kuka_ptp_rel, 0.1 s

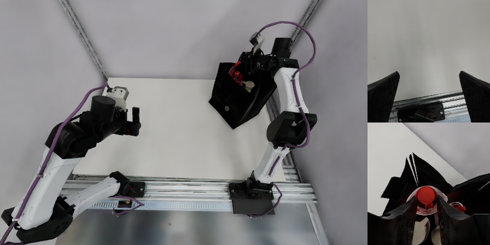R joints -6 115 120 -37 -49 -24, 529 -246 320, 63 69 -35, 73 -68 -3, 29. L joints -31 53 80 -68 -17 -13, 199 235 323, 76 -13 -63, -18 -98 -1, 86. Camera -119 11 855, 51 1 -86, 2 -100 0

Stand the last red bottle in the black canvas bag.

R: PTP_REL {A1 0.58, A2 0.74, A3 -1.21, A4 0.66, A5 0.93, A6 -0.38}
R: GRIP(0.0)
